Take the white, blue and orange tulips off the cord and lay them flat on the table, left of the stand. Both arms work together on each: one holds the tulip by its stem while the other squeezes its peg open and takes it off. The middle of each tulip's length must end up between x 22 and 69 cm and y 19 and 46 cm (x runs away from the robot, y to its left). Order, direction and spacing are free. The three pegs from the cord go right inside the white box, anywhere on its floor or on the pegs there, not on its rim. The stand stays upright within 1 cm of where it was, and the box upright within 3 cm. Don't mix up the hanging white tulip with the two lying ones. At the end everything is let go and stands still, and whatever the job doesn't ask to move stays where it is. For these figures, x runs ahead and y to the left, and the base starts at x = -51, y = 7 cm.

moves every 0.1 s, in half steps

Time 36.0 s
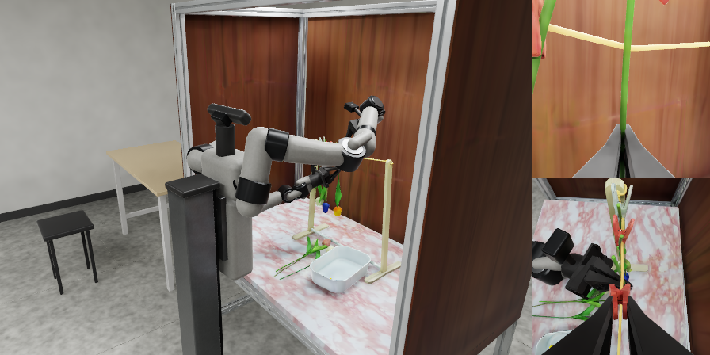C520 R579601636455571555577500563012e560584532 L577633646591466525526497403003e454666604

hold
hold
hold
hold
R497496497 L491500495
R496496496 L481500488
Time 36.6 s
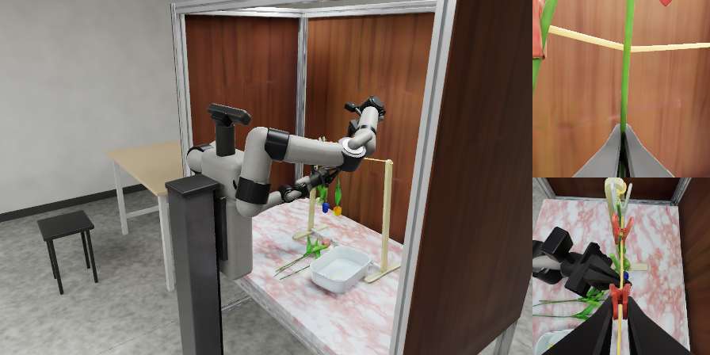C520 R580601635456571555577500563012e560584530 L577633645590465525525497403002e452667603

R484498475 L450508472
R473498458 L426518456
R473504436 L414534467496496507497
R476516425e503490412 L413542484495492512497
R478526422e497490409 L417546528493484517497
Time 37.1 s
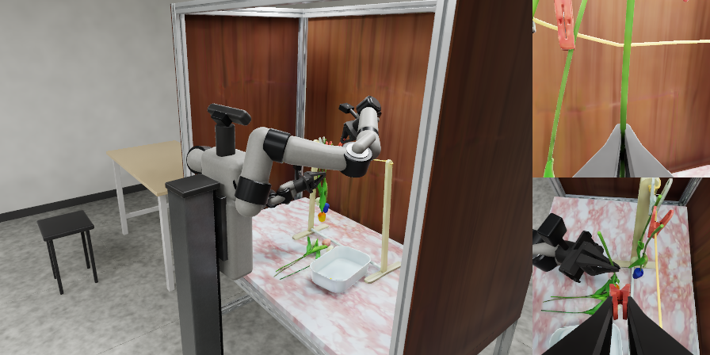C520 R572600622456571555577499564012e561584516 L558638640591469529529496404002e435670598

R481526422 L423554563491478522497
R487542433496506499490 L428556578489476525497e457500476
R492556445494510498490 L430554577489476525497e469502472
R497570458494512498490 L431554578489474525497
R498582463491514498490 L431552578489474525497
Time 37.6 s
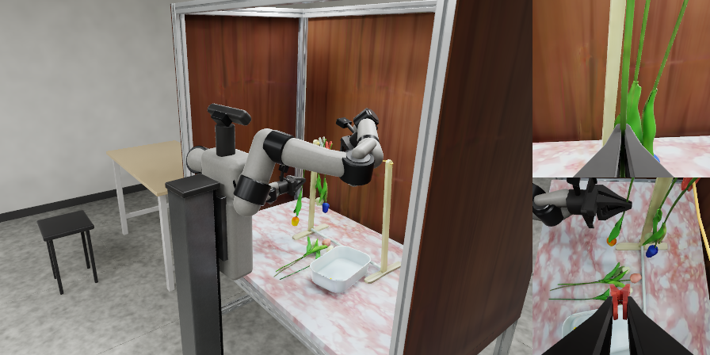C520 R569613608462574555581498558012e559584499 L540652661586492551551497414002e425670594

R499584465490516499490 L431550575487478526497
R498580466491514498490 L433550569486484528497e491500489
R499580465490516496490 L440550559482492529497e493498496
R499584465490516496490 L445548550478498528497
R498584466491514498490 L448544547476502530497
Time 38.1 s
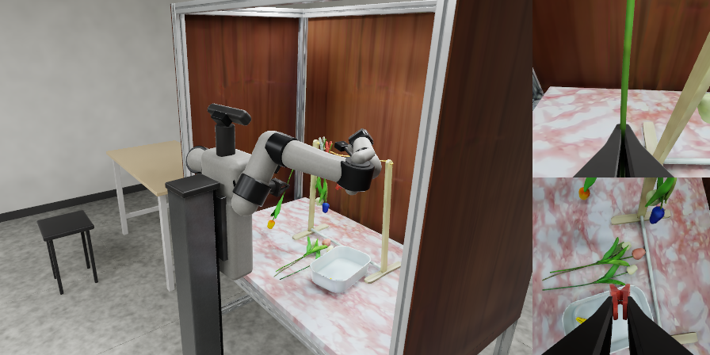C520 R570633600472580554588499548012e557586492 L523667677578524558560499420002e422669595

R501584466491514498490 L448542547478504531497
R508594470489514498490 L449540551479504532497
R514600475487512497490 L447548551478502534497
R523610480486510495490 L447546551478502531497
R526614486486510495490 L447542554478504531497
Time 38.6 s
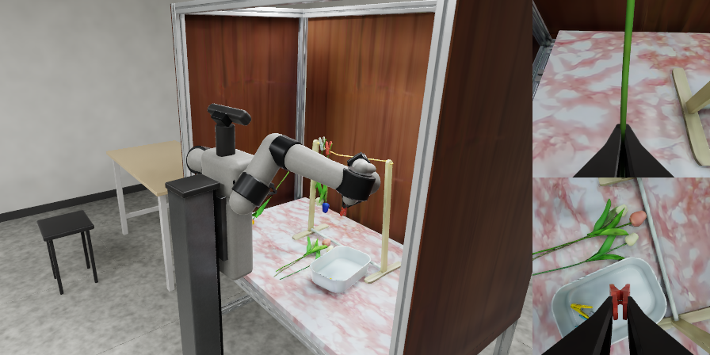C520 R574658594481586548593500538012e557593491 L510680690568556548558499419002e420663607

R525616487486510495490e514566520 L448548553477502533497
R522616487487510497490e511570521 L451550550479502532497
R519618490489510498490 L461568541478500531497
R516618490489508498490 L469590532477500533497
R500610497492504501490 L477594525479498532497
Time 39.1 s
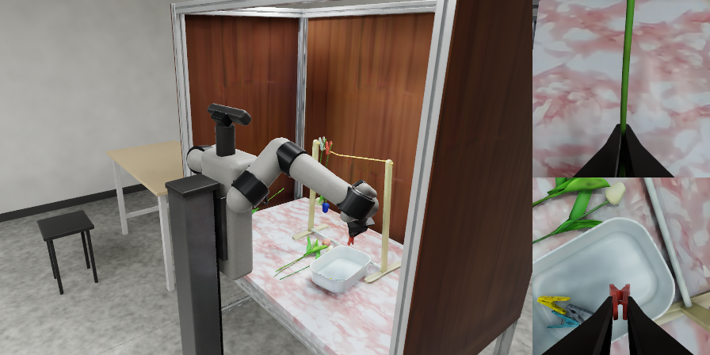C520 R581687590488591539595500530012e559609496 L499701699548581533558498418002e423654622

R492604503 L480584528482498529497
R491586508497500500490 L487566526484498524497
R492576503 L490554523488498519497
R492558506 L497538519491498513497
R495548506500500500490 L502534513491498510497
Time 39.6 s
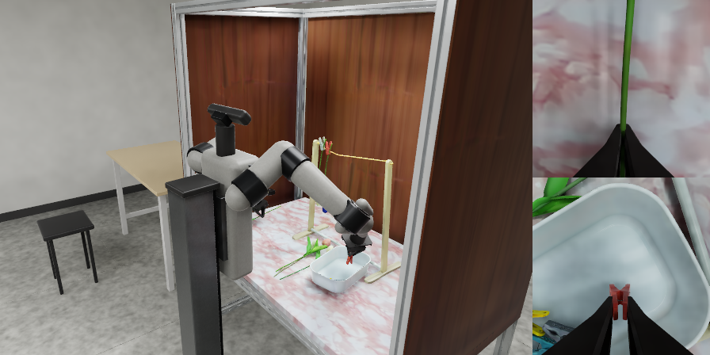C520 R581706590489593536596500529012e558620501 L494719703530593522560500420002e433647630

R493534505 L504522511496500507497
R493524505 L506512508497500503497
R493514505 L506506505497500503497
R496510502499502499490 L502504504
R495504503 L507498501
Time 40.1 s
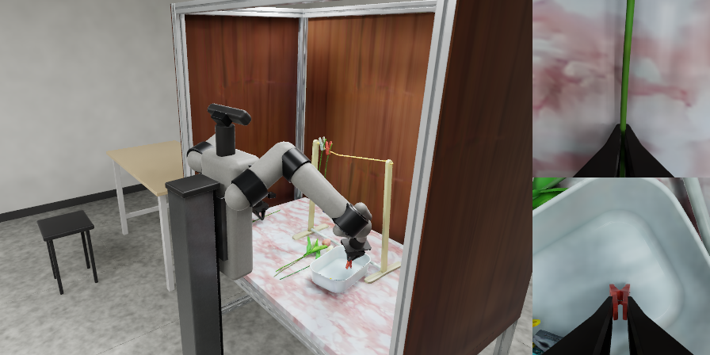C520 R581711590489593536596500528012e558623502 L494723705526595520560500420002e438645632

R495504503 L504496501
R496502502
R496502502
R497502500
R497502500
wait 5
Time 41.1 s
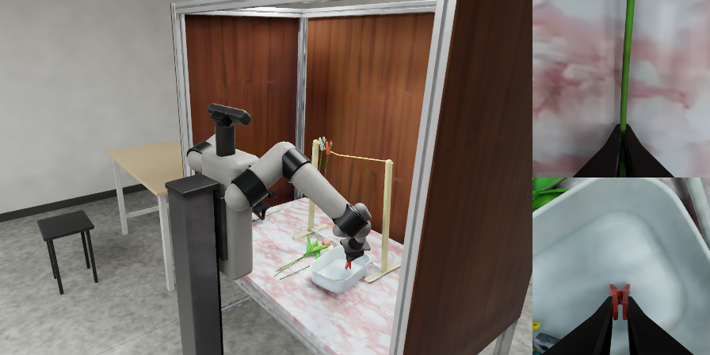C520 R580711591489593536596500528012e558623503 L495723705526595520560500420002e439645632

R500498500500500500534 L500498500500500500521
R500498500500498500534 L500498500500500500521
R500496500500498500527 L500498500500500500517
R499496501501500501507
R499496501
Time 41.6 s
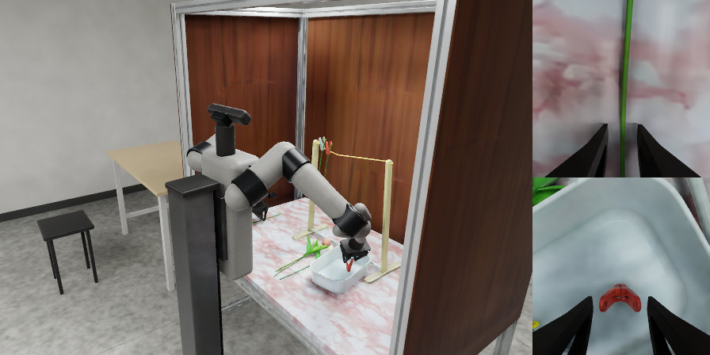C520 R581712590490593535596500528043e558623503 L495723705526595520560500420023e439645632

R499496501
R499496501
R500484500 L500492500
R500474500 L500488500501500499500
R499440499 L501458499506500490500
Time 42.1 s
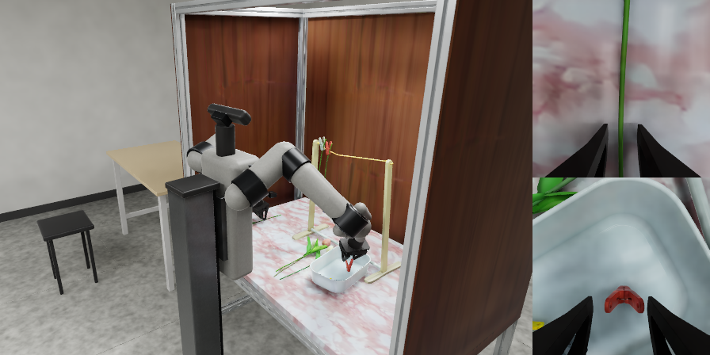C520 R579709591488593536596501529043e558622502 L497721705529594520559499420023e437646632

R504412498 L503430497512500481500
R502390504501498499500 L501422487519498479500
R498386506503498500500 L511426470521498476500
R485386516509496502500 L536440444520498472500
R476390524513496503500 L550450435521496470500
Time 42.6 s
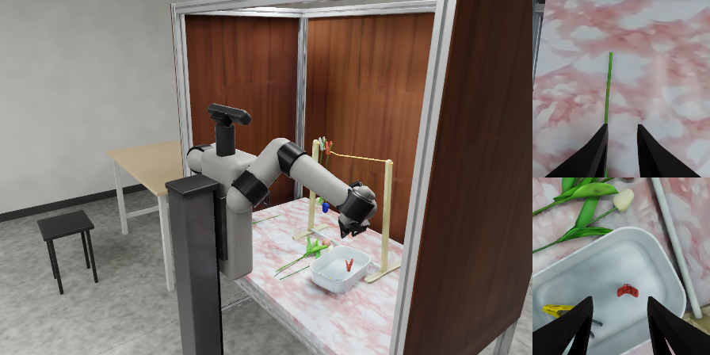C520 R576684594486591540595501531043e559609498 L502700700548579538561502421023e425655621

R466394529514494505500 L560450433521496468500
R465394530514492505500 L561446434521498468500
R465394530516492503500 L554440441522496469500
R464394529516492503500 L557438441525496469500
R467396535514492505500 L557440438525496469500
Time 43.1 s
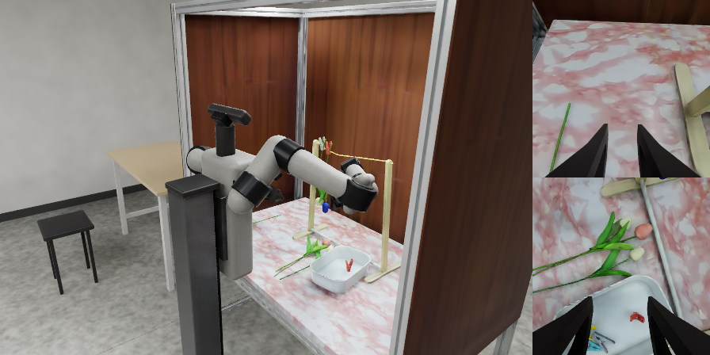C520 R566658602478583551592500538043e560600496 L519685685567552553562501422023e425666605

R471394539513494503500 L556440437522496469500
R476396548512494505500 L549436442522500469505
R474396560512492505500 L549432439521506468505e508518446
R481398564510492504500 L541432438521508470500e505514449
R486396565509494505500 L544432432518510468500
